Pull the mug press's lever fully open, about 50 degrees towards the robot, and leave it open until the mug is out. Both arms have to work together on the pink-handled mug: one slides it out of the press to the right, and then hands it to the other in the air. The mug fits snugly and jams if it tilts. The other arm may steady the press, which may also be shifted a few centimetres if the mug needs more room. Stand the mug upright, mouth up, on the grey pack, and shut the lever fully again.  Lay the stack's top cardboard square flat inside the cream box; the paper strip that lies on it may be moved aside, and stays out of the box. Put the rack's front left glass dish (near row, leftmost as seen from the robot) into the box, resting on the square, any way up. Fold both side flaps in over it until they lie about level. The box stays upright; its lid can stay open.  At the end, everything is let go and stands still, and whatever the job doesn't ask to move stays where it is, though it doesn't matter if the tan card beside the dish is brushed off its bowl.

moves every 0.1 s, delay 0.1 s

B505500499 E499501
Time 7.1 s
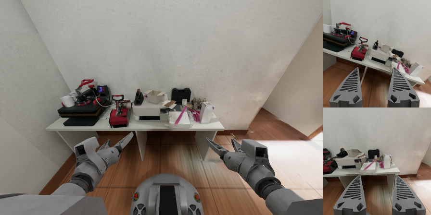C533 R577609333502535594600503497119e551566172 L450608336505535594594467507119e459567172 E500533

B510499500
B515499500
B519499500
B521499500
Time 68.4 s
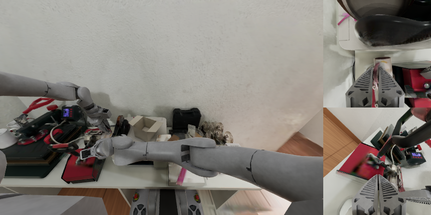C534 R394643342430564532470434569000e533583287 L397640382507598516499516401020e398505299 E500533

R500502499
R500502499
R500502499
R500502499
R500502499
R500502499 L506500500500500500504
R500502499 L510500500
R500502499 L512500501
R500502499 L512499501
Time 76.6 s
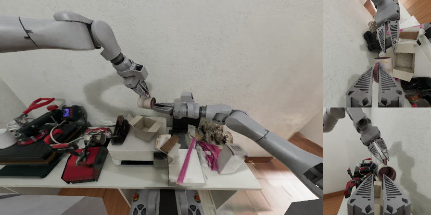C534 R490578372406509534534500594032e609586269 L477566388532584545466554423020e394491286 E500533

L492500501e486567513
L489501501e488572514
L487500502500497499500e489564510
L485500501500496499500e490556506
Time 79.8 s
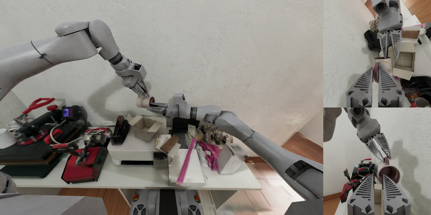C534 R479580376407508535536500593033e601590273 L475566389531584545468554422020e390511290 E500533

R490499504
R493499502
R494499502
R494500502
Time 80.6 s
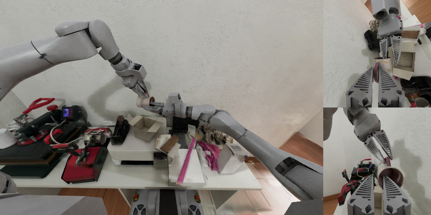C534 R475580378407507535536500593033e597591275 L475566389531584545468554422020e390511290 E500533

R498500500500500500494
R498500500501500500488
R498499500501500500488
R498499500500500500488
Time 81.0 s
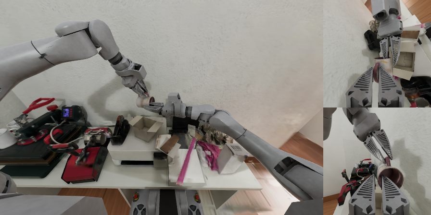C534 R475581378407508536536500593016e597591275 L475566389531584545468554422020e390511290 E500533

R499499500500500500491
R499499499500500500493
R499499498500500500495
R499499499500500500495
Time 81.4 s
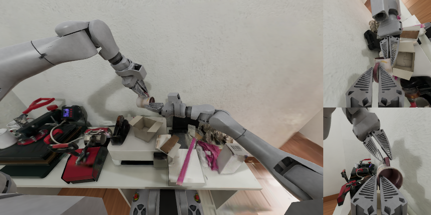C534 R474580378407508536536499593007e597591275 L475566388531584545468554422020e390511290 E500533

R500500500500500500495
R500500500500500500495
R500500500500500500495
R500500500500500500504
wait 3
L500500500500500500517
L500500500500500500517
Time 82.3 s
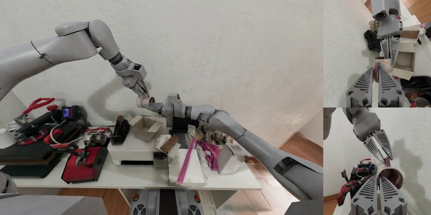C534 R474580378407508536536500593006e597591275 L475566389531583545468554422025e390511290 E500533

L499500499500500500512
hold
hold
L501501499
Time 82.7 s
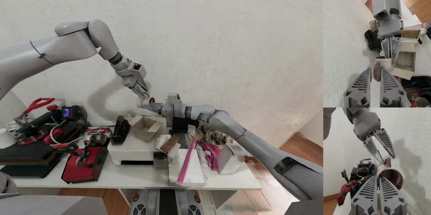C534 R474580378407508536536500593006e597591275 L475566389531583546468554422036e390510289 E500533

L501501499
L496489492
L490476486
L491479490
L483488502506500495500e487494470
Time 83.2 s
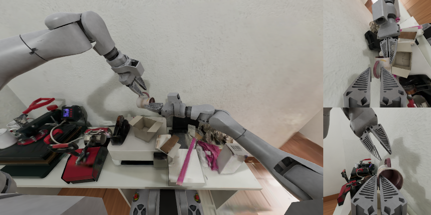C534 R474580378407508536536500593006e597591275 L472560386531583546468554422036e388509285 E500533

L474493510510499490500e480500452
L475493509507498493500
R504500498500499494500 L474503508506498494500
R509501496499498487500 L472506511508498490500
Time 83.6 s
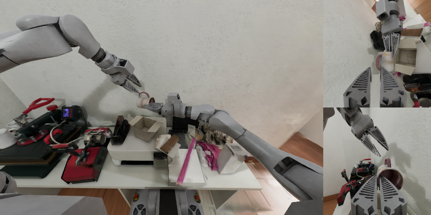C534 R475581377407510535536499593006e598590277 L465558390540574555475566429036e383510273 E500533

R509498497500499487500 L472509509506497491500
R510495500501499488500 L469528504502496491500
R511496500500499488500 L465539501501496490500e498536470
R511496499499499487500 L458542501502495488500e496548466
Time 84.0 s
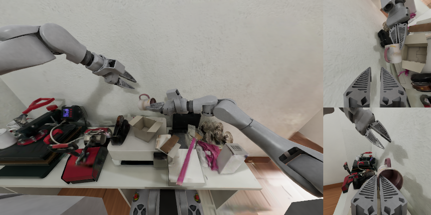C534 R478582376410527533533494594006e601584283 L457554394544564563484575436036e381517264 E500533

R511497497499499487500 L450544496503493487500e493573462
R511497497500498487500 L441546492503490486500e494590457
R507497498500499492500 L443544490501490488500e495581461
R503496501501500497500 L446543489498490491500e497563465
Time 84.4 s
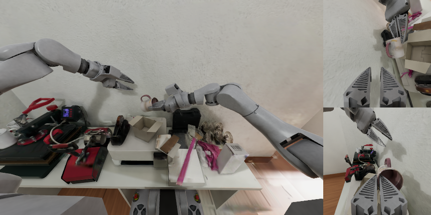C534 R482582375414541531530491595006e603577290 L453556396548556567490580441036e381529260 E500533

R505499499500499494500 L446545487497489491500e501556464
R511499498499499489500 L461538482499490493500
R514497498499498486500 L471524479502491496500
R514495497499498487500 L473520476502490497500
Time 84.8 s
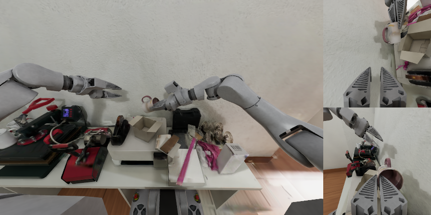C534 R485583373420552528527490596006e603570296 L432566390542549576507582443036e381551244 E500533

R517494499500498487500 L475516473502489499500
R519496500500498487500 L478511469502489500500
R521496500500498487500 L480508468502490501500
R524497502500498487500e509460515 L481509467501491503500
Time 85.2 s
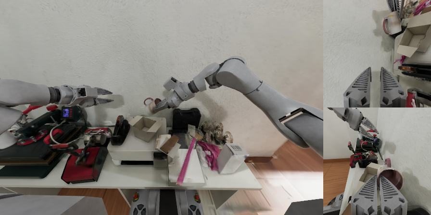C534 R490583371428565524521488597006e603561303 L423568381531546583514585449036e385561231 E500533

R526499502500498487500e511459512 L482508466500492504500
R528495504501499487500 L483508465500492503500
R518494505502500492500 L489507478499495501500e508498473
R518500505502499492500 L489509478498496502500e506493475
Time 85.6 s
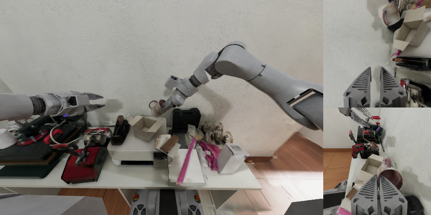C534 R499584370440577521515486598006e606547308 L415569368519545587515586452036e391565215 E500533

R524510502501498489500 L485508473497496504500
R528509502501498487500e508470502 L483510467497495504500
R527510505501498487500e506471502 L482512467496496504500
R526510507501497488500 L482514468495497504500
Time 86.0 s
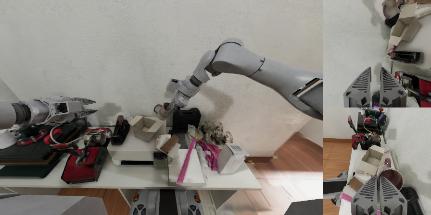C534 R508591368451585518510485598006e607541309 L409571358512548587514586450036e394563205 E500533

R525513508502497488500 L481514469495497504500e512484469
R514506504501498493500 L490510480497498502500e505481477
R513509504501498493500 L491514480495499502500
R519520505500496491500 L486514475494499503500
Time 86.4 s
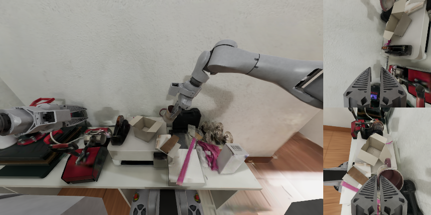C534 R517598369464592516504484599006e607534310 L402575348505554584511583446036e399559194 E500533

R522525504499495489500 L482517471493499503500
R513511506500497493500e498486503 L489512482495499501500e504480484
R511512505499496494500e497486503 L488512483495499501500e502475484
R516518508499494492500 L484516477493499502500
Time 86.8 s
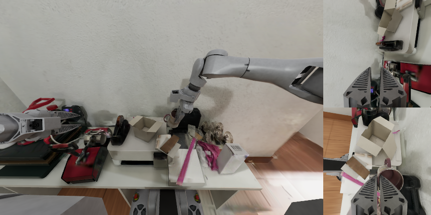C534 R524607369475596511496487599006e606531311 L396579339502560580509580440036e402554188 E500533

R520525507499493491500 L481519473493499502500
R512515506500496494500 L488514481495500501500
R512517505499495495500 L487513482494500501500e502475489
R516524506498492493500 L483516478493500502500e501469488
